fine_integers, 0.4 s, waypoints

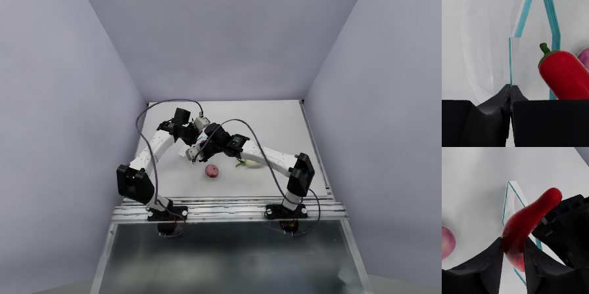R 249 131 227, 9 81 -59, 72 35 59, 22. L 336 161 173, 39 -39 -84, -77 -64 -6, 1. Camera -152 13 951, 50 1 -87, -1 -100 -2
24868,13114,22674,-10750,-23347,-12490,2197,33616,16095,17253,25639,-12259,8010,148

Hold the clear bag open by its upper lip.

23924,15387,22352,-10274,-23423,-12400,866,33745,16148,16979,25718,-12237,7994,0
